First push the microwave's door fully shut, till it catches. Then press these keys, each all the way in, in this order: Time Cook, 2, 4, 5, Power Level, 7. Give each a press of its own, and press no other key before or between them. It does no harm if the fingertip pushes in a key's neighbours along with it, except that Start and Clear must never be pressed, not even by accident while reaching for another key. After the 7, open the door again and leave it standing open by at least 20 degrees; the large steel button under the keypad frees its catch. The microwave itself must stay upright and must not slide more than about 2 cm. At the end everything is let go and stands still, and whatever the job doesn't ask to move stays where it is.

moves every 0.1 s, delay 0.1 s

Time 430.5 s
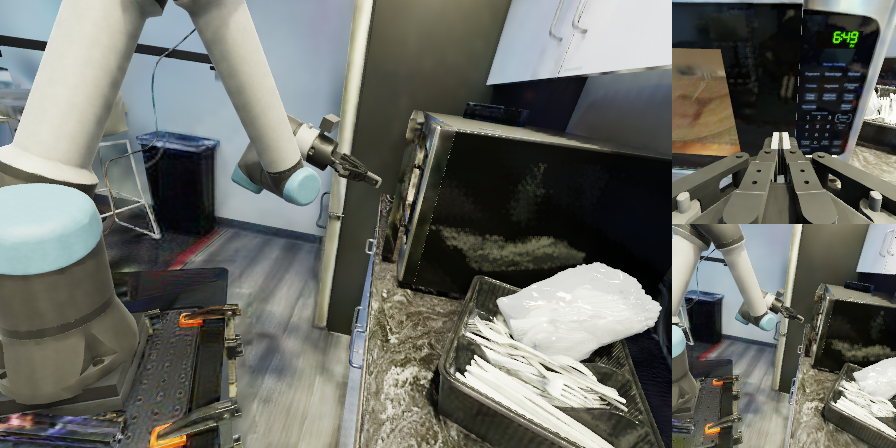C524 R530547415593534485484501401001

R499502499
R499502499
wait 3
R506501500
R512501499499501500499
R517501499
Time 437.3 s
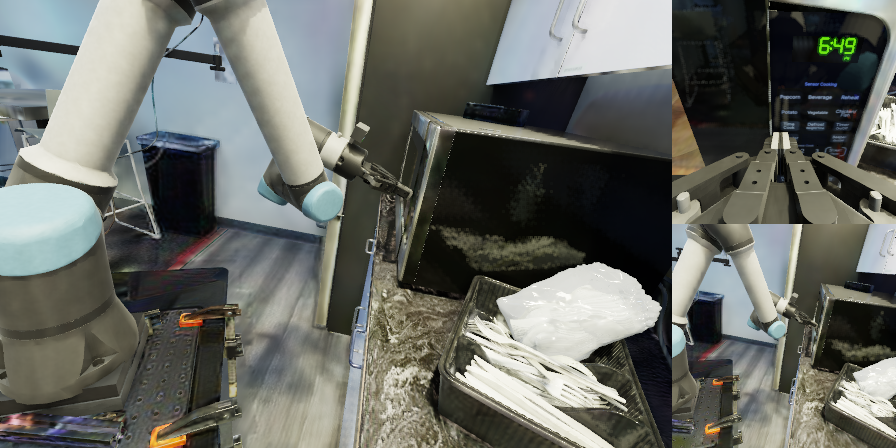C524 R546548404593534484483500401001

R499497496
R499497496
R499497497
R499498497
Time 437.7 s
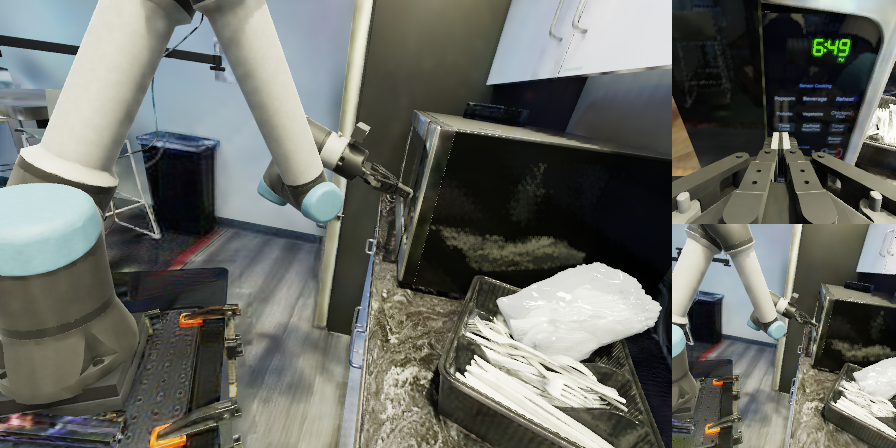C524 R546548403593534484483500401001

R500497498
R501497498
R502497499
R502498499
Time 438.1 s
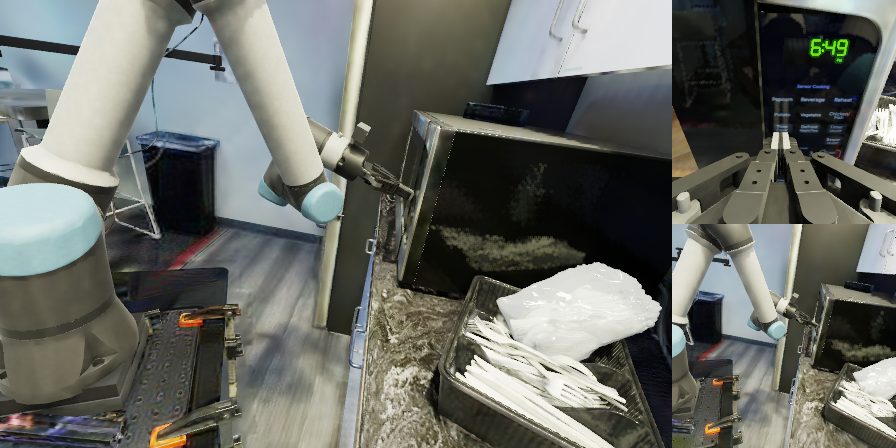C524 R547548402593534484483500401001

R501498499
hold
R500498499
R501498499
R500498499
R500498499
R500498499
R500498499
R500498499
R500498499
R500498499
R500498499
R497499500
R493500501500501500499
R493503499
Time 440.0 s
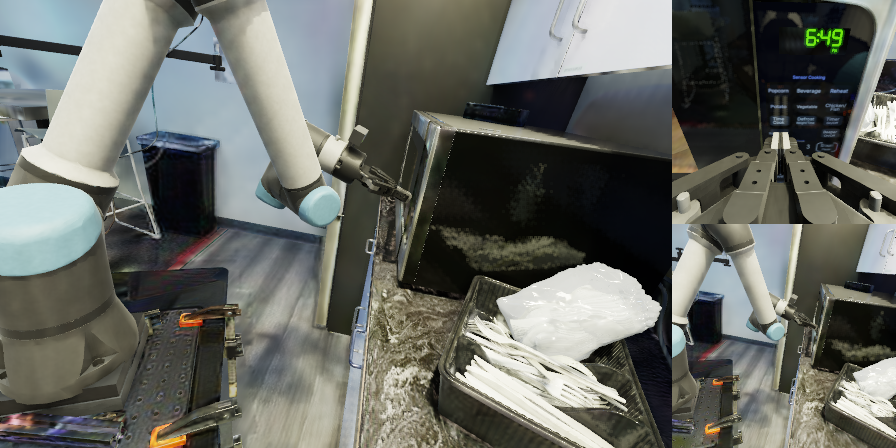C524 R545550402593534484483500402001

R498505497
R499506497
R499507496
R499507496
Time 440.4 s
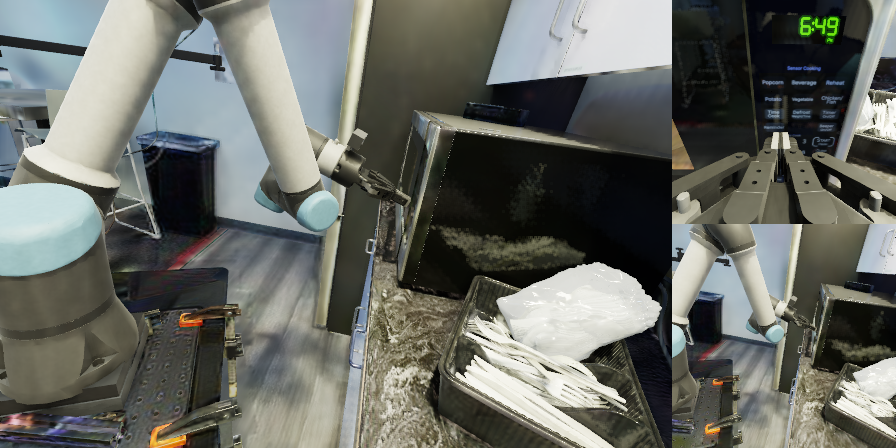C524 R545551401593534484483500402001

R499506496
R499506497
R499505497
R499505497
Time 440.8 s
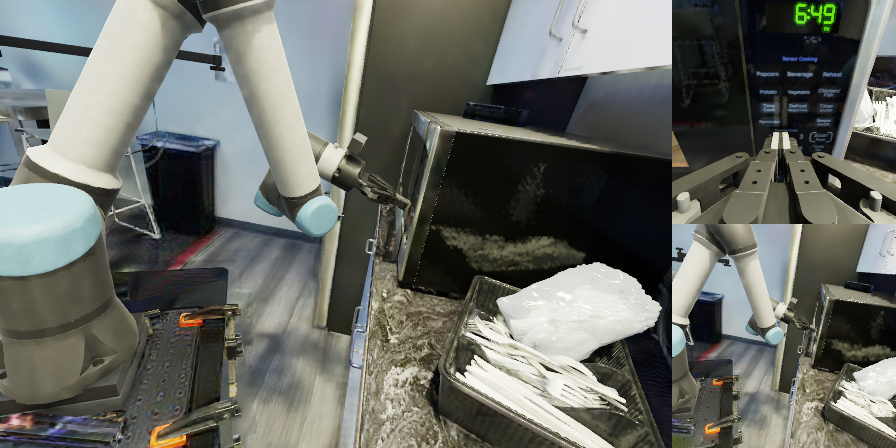C524 R545553400593534484483500402001

R499504497
R499504498
R499504498
R499504498
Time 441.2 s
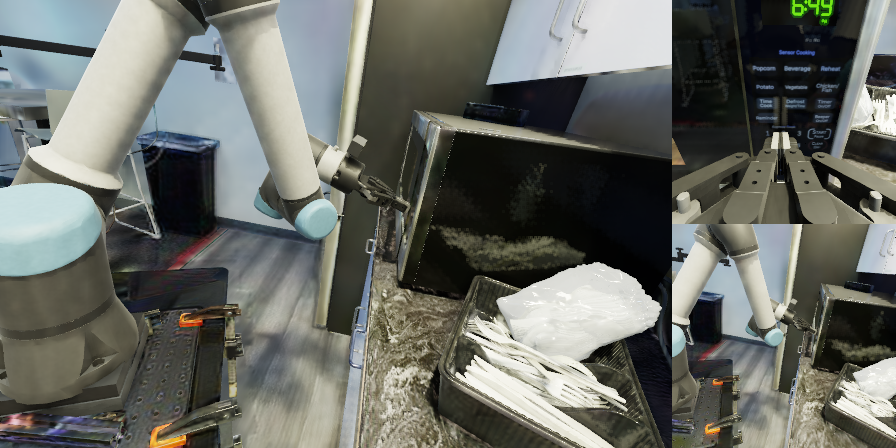C524 R545554399593534484483500402001

R499503498
R499503498
R499503498
R500502498
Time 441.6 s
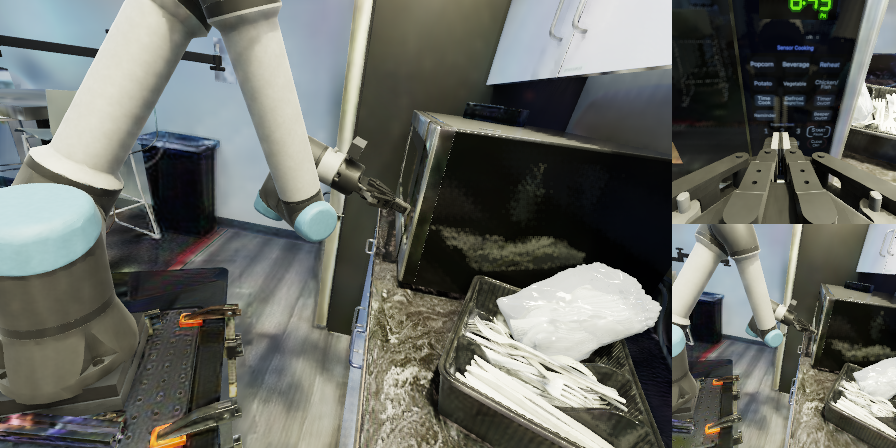C524 R545555399593534484483500402001

R501501498
R502501499
R502501499
R502500499
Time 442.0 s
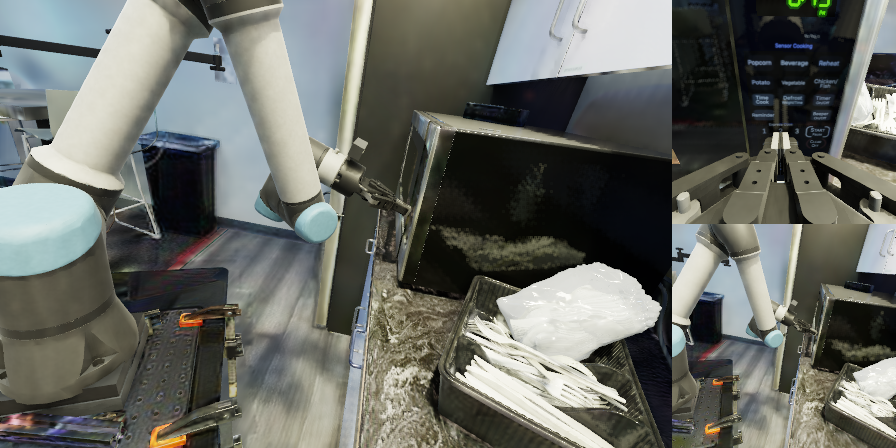C524 R546555398593534484483500402001

hold
hold
R500500500
R501500500
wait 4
R497500500
R493500501
R493499501
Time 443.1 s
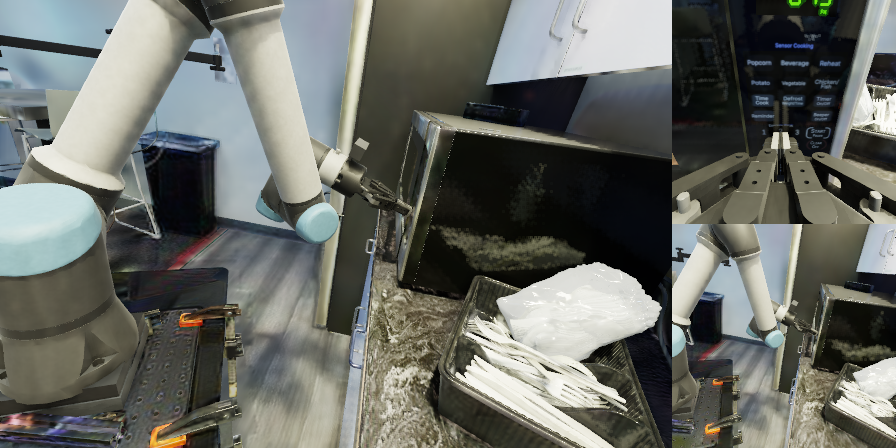C524 R546556398592534484483500402001

R496501503
R499502504
R499504506
R499503505
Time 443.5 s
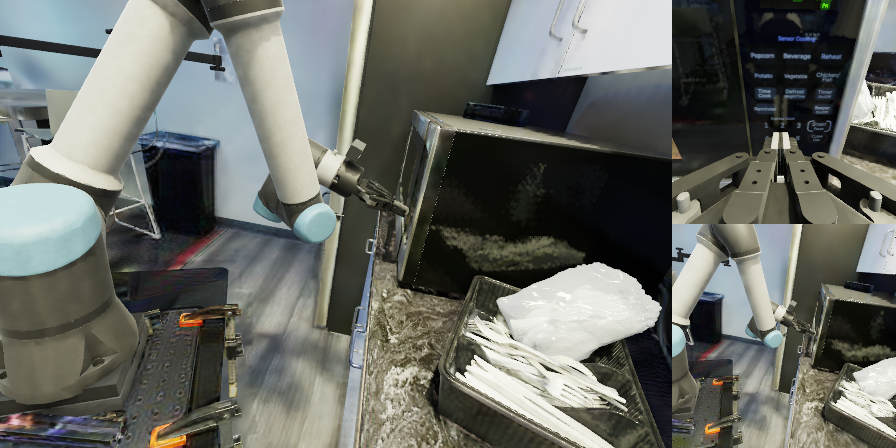C524 R545557399592534483483499402001

R499503505
R500503504
R501503504
R501504503
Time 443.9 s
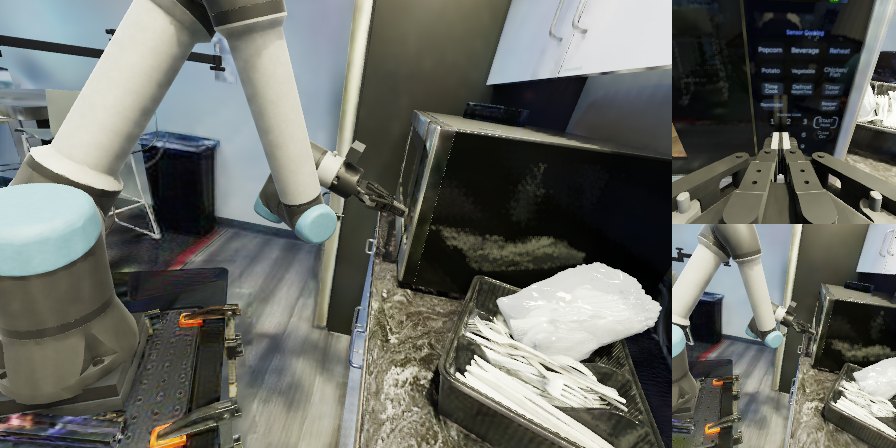C524 R545558400592534483483499402001

R501503503
R500503504
R500502504
R500502503
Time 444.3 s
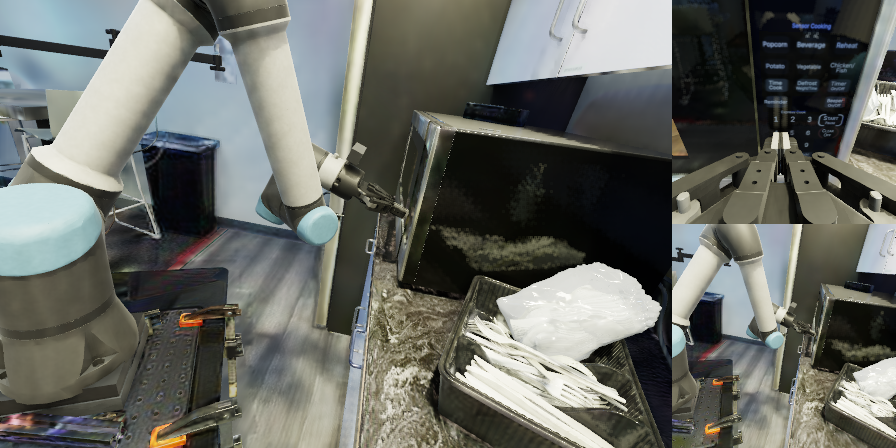C524 R546559401592534483483500402001

R500502502
R500503503
R500503503
R501502502
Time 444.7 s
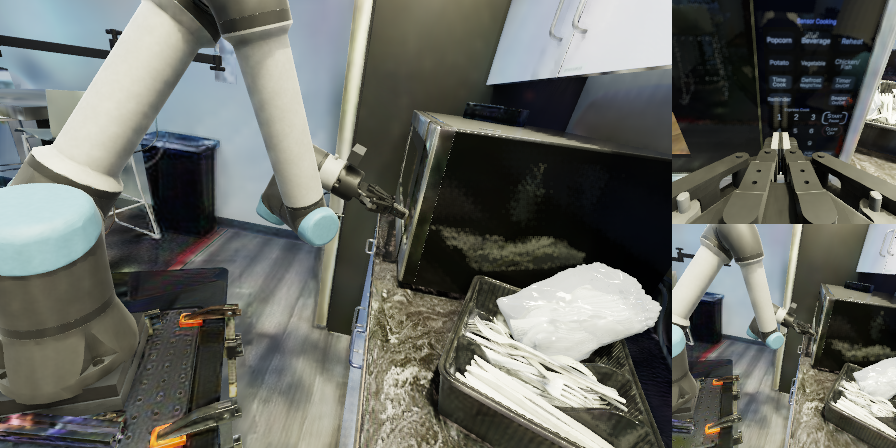C524 R546559402592534483483499402001

R501500501
R502500501
R502500500
R502500500
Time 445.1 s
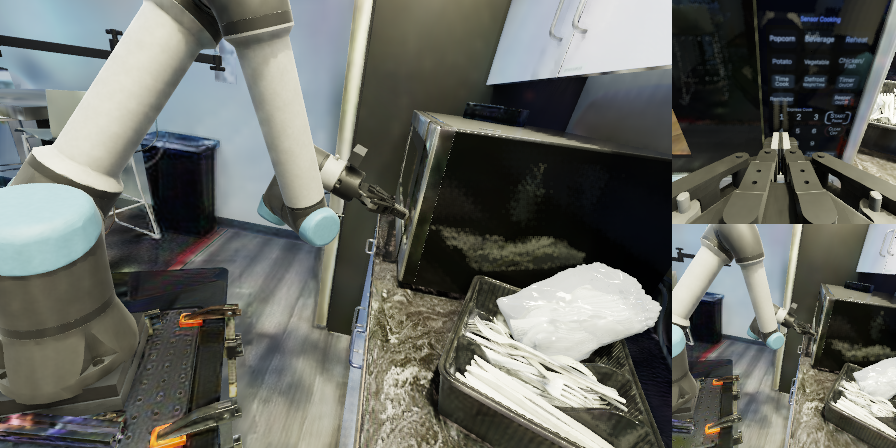C524 R547560402592534484483500402001

R502500500
hold
hold
hold
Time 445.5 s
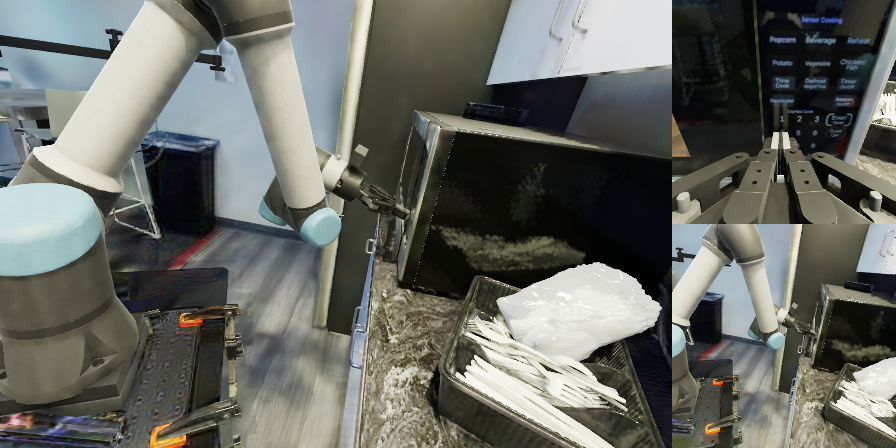C524 R547560402592534484483500402001

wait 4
R498500500
R495500500
R493500501
R494499499
R496498497
R497498495
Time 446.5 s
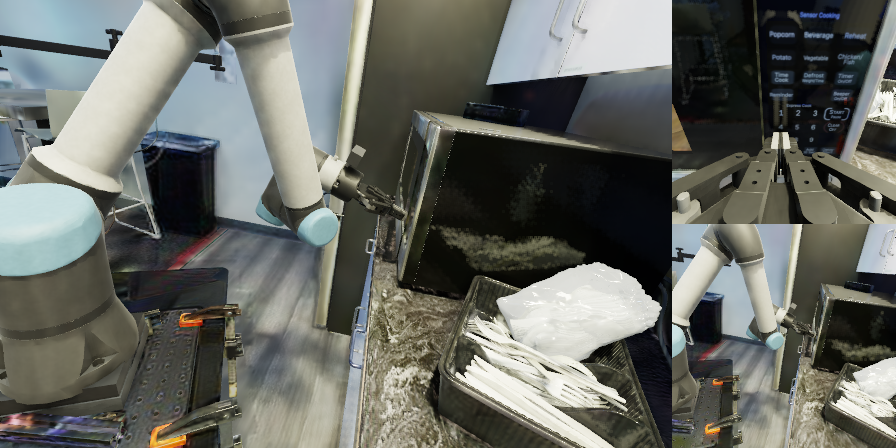C524 R546560402592535483483499402001

R497498496
R498498496
R499497496
R500497496
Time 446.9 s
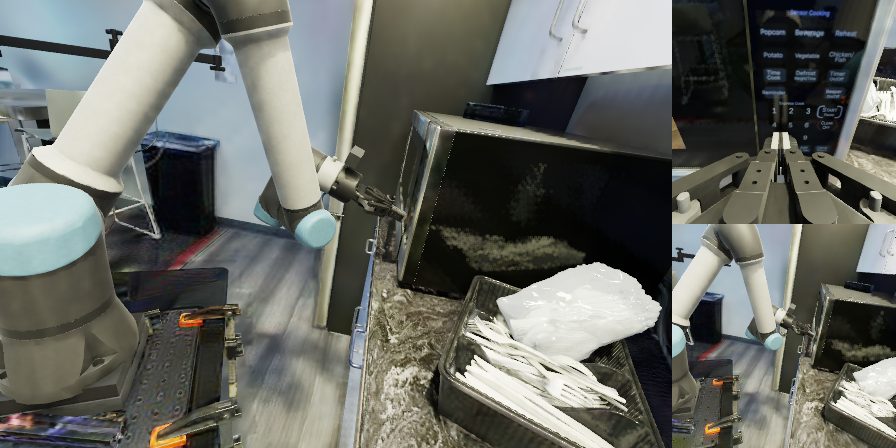C524 R545560401592535483483499402001

R500497496
R500498497
R500498497
R499498497
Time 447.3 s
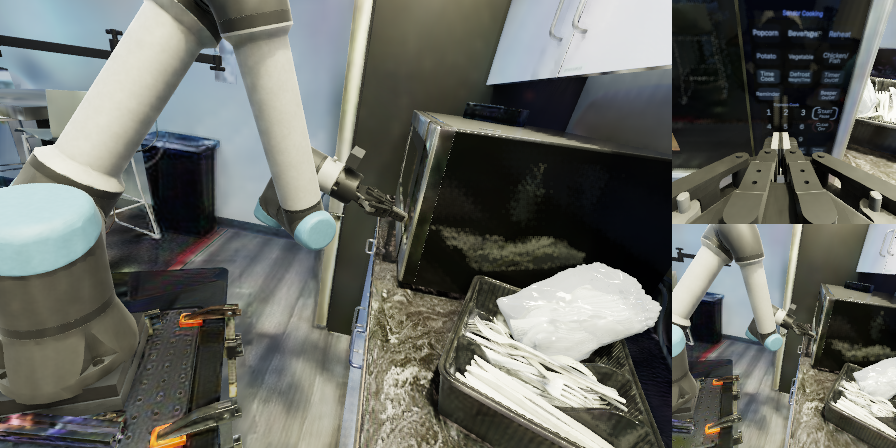C524 R545560400592535483483499402001

R499498496
R499498497
R501497498
R502497499
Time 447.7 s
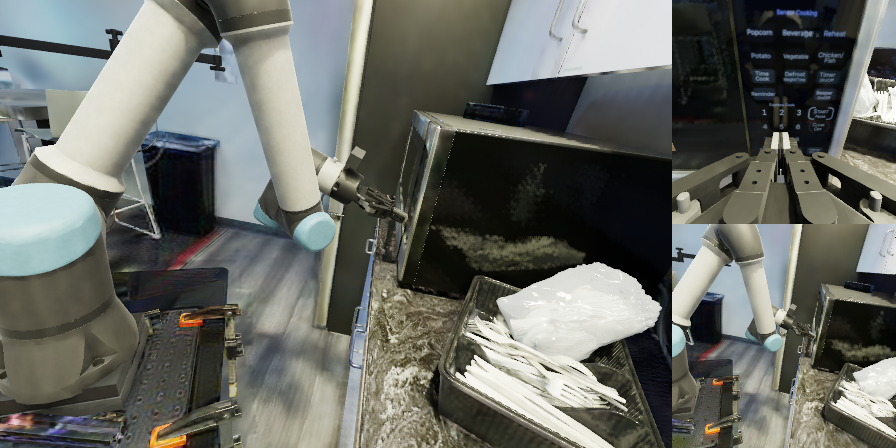C524 R545560399592535483483499402001

R502497499
R502498499
R502498499
R502498499
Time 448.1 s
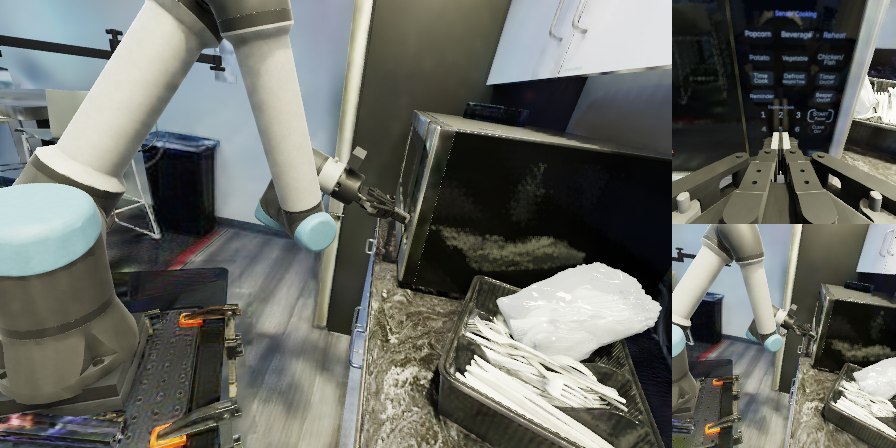C524 R546560398592535483483499402001

R501498500
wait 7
R501499500
hold
hold
hold
hold
hold
R497499500
R493500501
R494503503
R497507505
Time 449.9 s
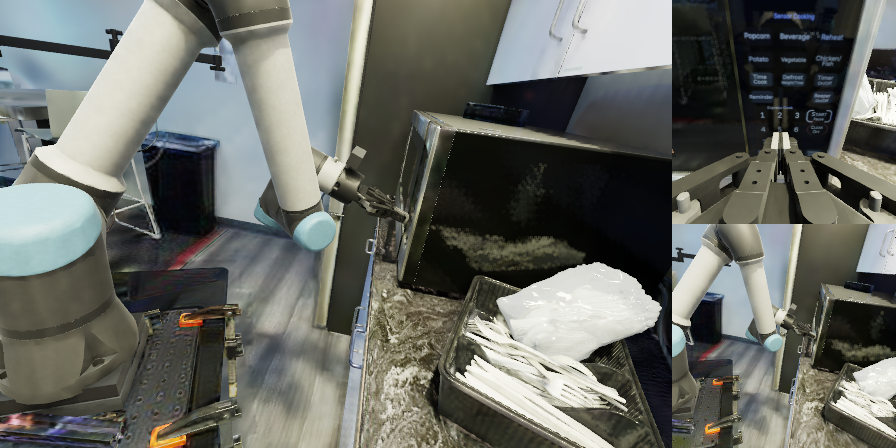C524 R545560398592534484483500402001

R499510505
R499510505
R499507503
R500507503
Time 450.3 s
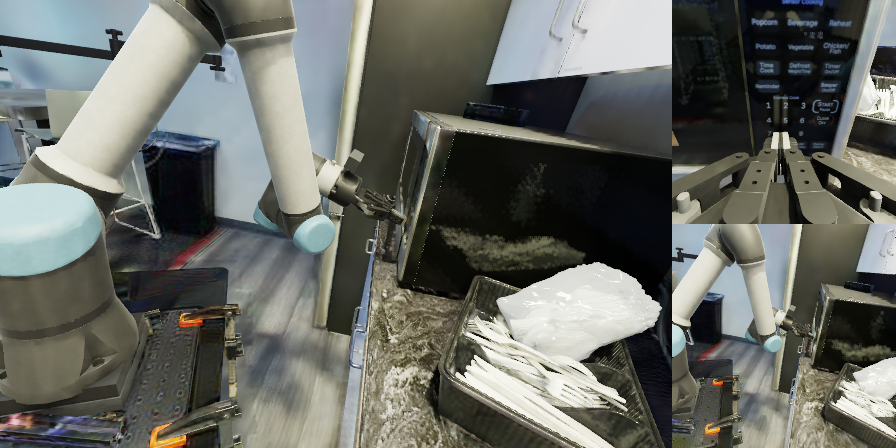C524 R545562400593534484483500402001

R500508503
R501509504
R500508503
R500508503
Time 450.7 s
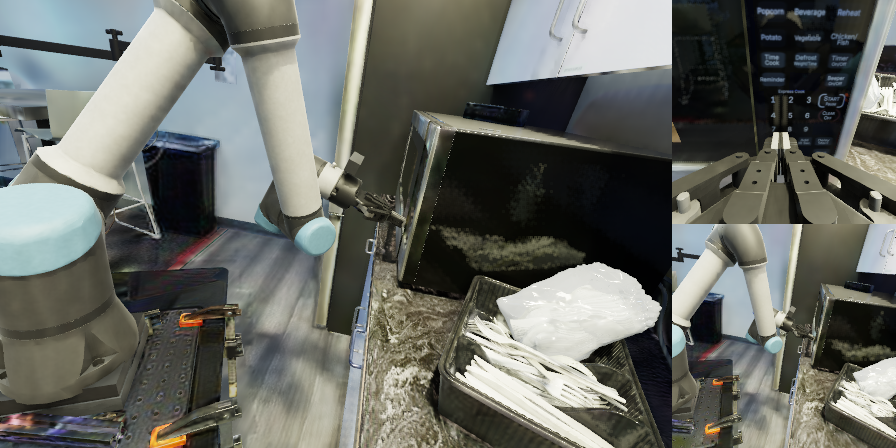C524 R545564401593534484483500402001

R500508503
R500508503
R500507502
R500506502
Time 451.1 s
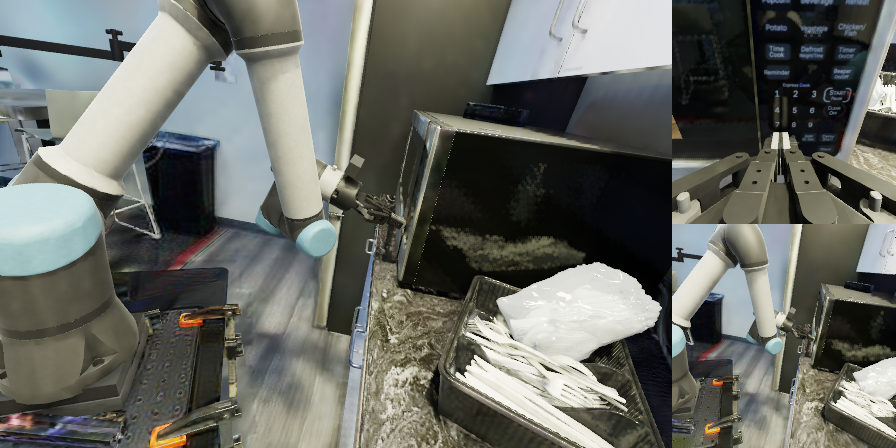C524 R546565402593534484483500402001

R500506502
R500506502
R500506502
R500506502
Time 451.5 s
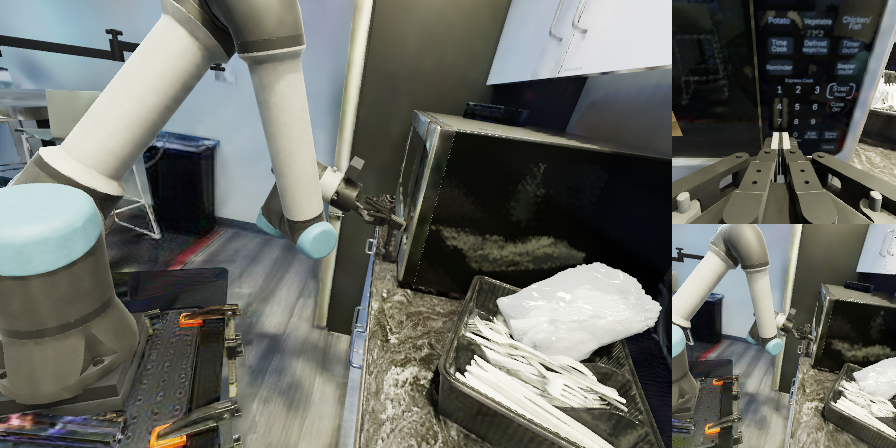C524 R546566402593534484483500402001

R500506502
R500505501
R501504500
R501504500
